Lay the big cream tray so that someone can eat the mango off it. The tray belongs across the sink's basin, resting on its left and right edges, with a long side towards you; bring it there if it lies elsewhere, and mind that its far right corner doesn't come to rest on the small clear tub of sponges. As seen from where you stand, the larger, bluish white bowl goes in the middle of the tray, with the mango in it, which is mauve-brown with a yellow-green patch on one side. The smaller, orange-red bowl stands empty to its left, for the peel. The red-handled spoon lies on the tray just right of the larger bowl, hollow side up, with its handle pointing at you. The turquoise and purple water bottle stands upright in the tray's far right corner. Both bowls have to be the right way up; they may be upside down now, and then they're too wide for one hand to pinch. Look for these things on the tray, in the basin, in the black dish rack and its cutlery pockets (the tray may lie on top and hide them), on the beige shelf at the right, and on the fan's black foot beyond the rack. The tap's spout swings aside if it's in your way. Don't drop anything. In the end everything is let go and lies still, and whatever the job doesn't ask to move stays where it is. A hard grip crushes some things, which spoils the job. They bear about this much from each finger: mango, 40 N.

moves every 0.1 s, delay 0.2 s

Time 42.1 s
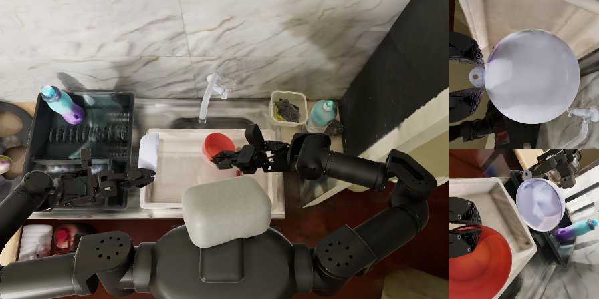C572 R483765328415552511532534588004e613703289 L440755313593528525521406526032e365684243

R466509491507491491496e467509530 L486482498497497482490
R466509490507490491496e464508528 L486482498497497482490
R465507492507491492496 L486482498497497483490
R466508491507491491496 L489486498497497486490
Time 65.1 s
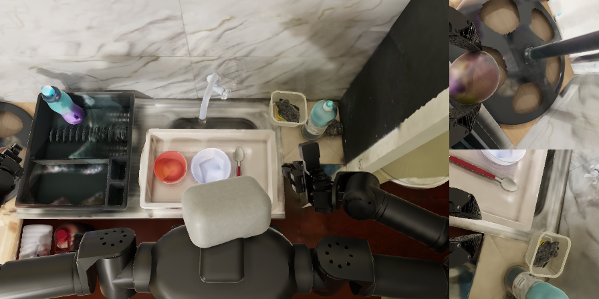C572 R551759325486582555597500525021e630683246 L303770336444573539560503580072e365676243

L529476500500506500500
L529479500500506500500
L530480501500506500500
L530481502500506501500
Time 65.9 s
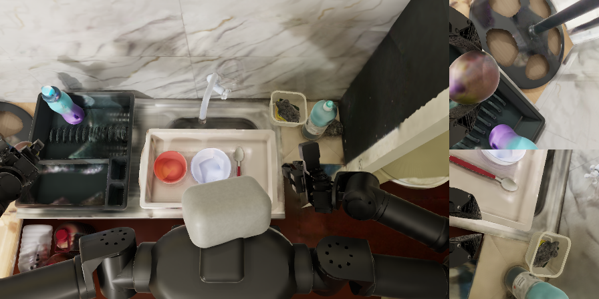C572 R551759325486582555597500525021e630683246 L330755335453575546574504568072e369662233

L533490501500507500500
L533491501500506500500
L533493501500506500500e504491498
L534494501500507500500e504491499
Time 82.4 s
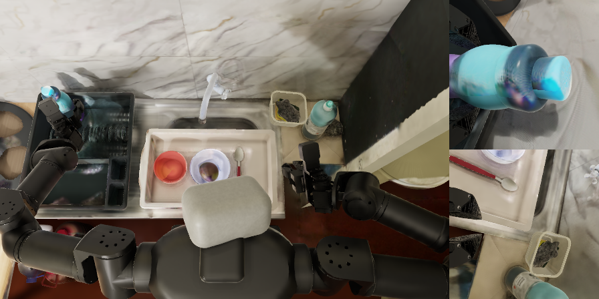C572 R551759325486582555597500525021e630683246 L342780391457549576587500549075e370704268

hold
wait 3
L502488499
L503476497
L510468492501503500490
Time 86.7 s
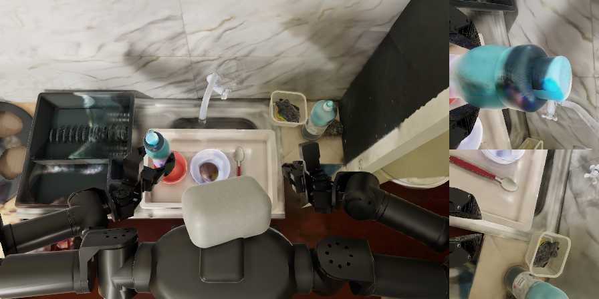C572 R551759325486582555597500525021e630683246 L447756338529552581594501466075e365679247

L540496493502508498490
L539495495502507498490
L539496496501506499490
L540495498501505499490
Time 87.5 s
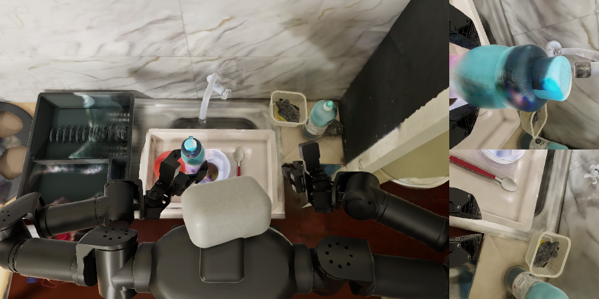C572 R551759325486582555597500525021e630683246 L477758333542552574587501450075e369704262

L538496507
L538497509501501499490
L539498511
L537501513
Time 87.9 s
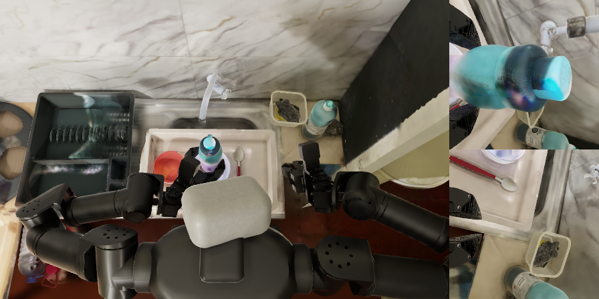C572 R551759325486582555597500525021e630683246 L491758335544552573585501448075e379721271

L536502514
L534503515
L534503516
L534503517500499499490
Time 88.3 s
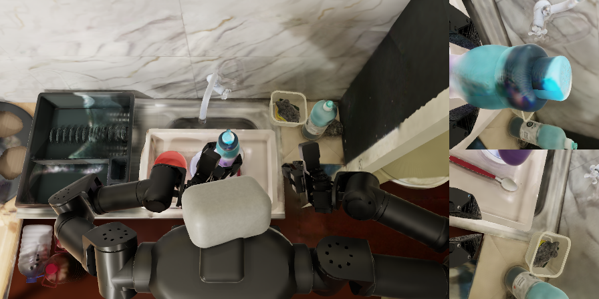C572 R551759325486582555597500525021e630683246 L505760340545551573585501447075e393732281

L533502517e538518511
L533503516e538516509
L533503517500498499490
L521500511
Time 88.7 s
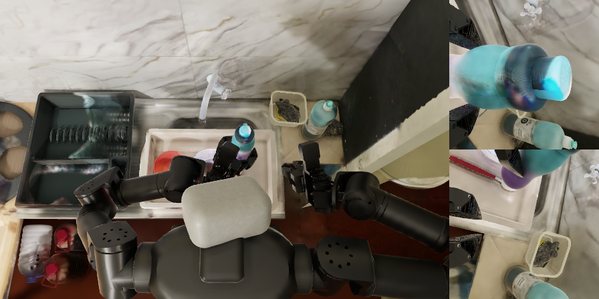C572 R551759325486582555597500525021e630683246 L517763346544552573585501448075e406738287

L516504508
L514510509
L516511507
L511505504
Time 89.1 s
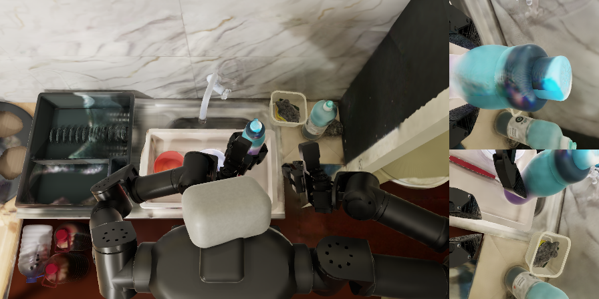C572 R551759325486582555597500525021e630683246 L525765351543552574586501449075e415741290

L506505503
L503506502
L502508501
L502506501
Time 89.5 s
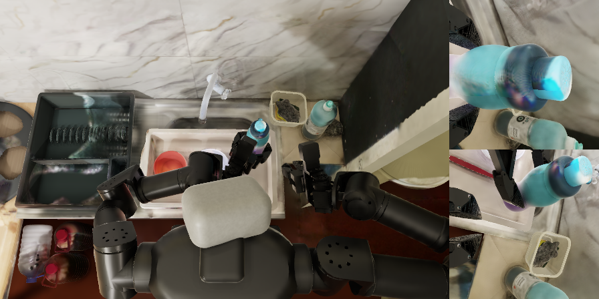C572 R551759325486582555597500525021e630683246 L529769352543552574586501449075e419742290

L502505502
L502505501
L502505501
L503503501
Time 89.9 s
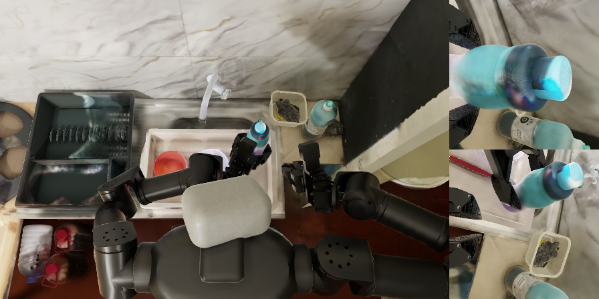C572 R551759325486582555597500525021e630683246 L529773353543552574586501449075e419743289

L502500501
L502497501
L502496501
L502496501
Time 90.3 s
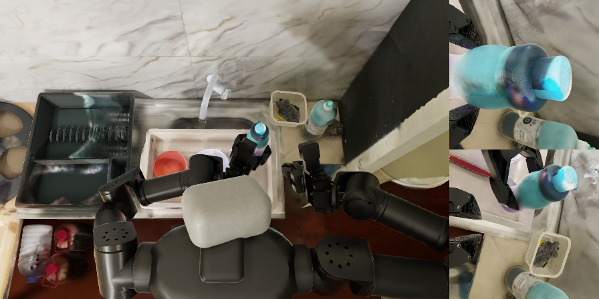C572 R551759325486582555597500525021e630683246 L529775353543552574586501449075e419744288

L502496501
L502497501
L501497501
L500498501
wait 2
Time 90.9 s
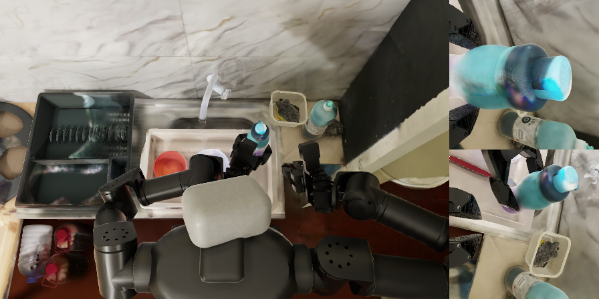C572 R551759325486582555597500525021e630683246 L529774353543551574586500449075e419744288

hold
L500508499
L500516499
L498522497
L498521497
L498512499499499501519
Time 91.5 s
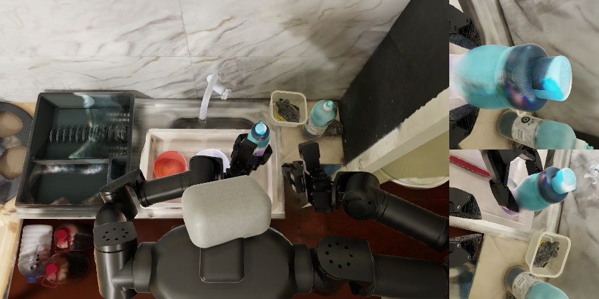C572 R551759325486582555597500525021e630683246 L530777353544550574586500449075e419744287

L498507499499499501519
L499503499500500500517
L499505499500500501509
L498506498
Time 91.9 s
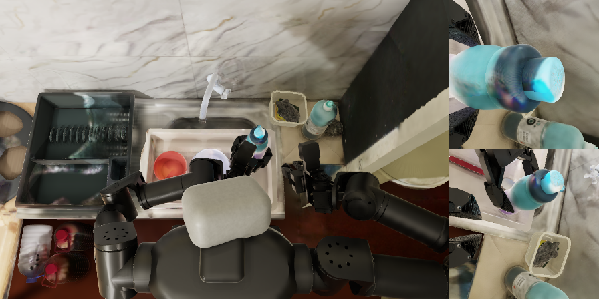C572 R551759325486582555597500525021e630683246 L530779353543550575586500450087e419745286

L498506497
L499505498
L499504499
L499502499
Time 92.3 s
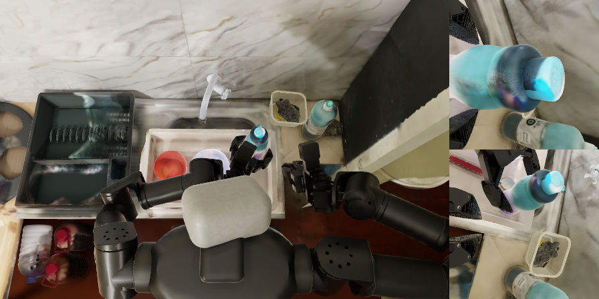C572 R551759325486582555597500525021e630683246 L530780353543550575587500450093e419745286

hold
L496493492
L491486485
L487479480
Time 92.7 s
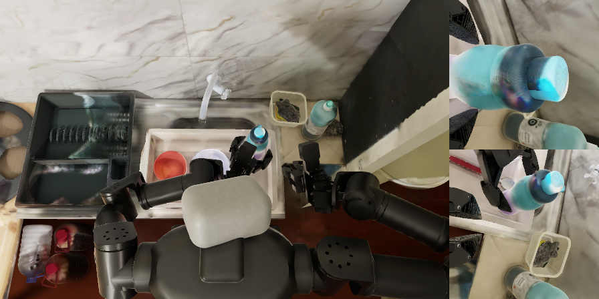C572 R551759325486582555597500525021e630683246 L529780352543551575587501450093e418745286

L485476478
L482472475
L480469472
L482472476e485500488
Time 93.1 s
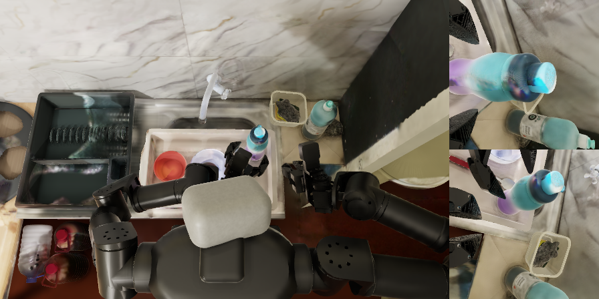C572 R551759325486582555597500525021e630683246 L524773344543551574587501450093e414744284

L485476480e488502488
L491486489
L497494497
hold
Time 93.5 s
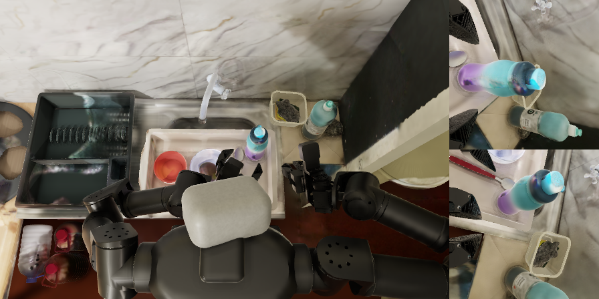C572 R551759325486582555597500525021e630683246 L518763334543551574586501450093e408744280

hold
hold
hold
hold
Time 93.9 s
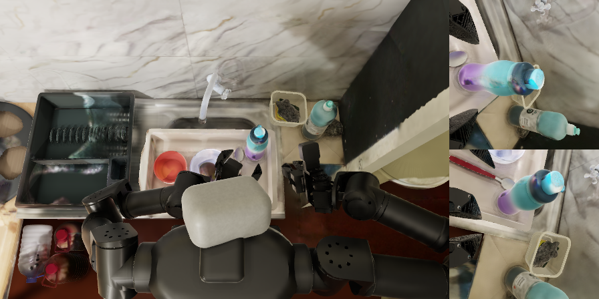C572 R551759325486582555597500525021e630683246 L517763334543551574586500450093e408744280

hold
hold
hold
hold
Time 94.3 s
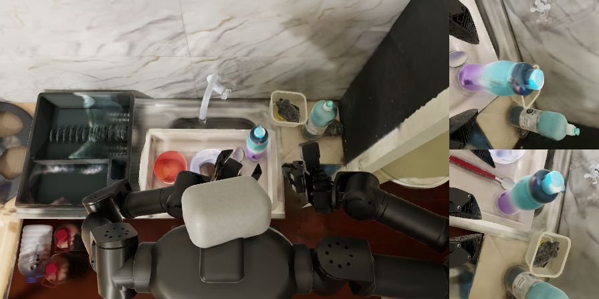C572 R551759325486582555597500525021e630683246 L517762334543551574586500450093e408744280

hold
hold
hold
hold
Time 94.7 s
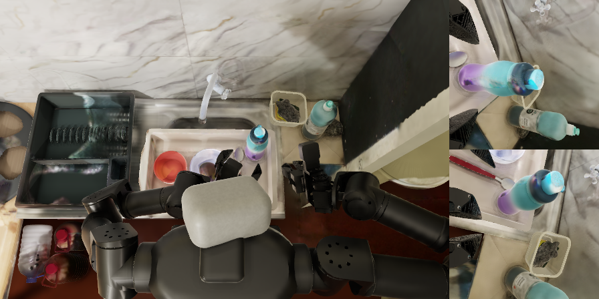C572 R551759325486582555597500525021e630683246 L517762334543551574586500450093e408744280

done
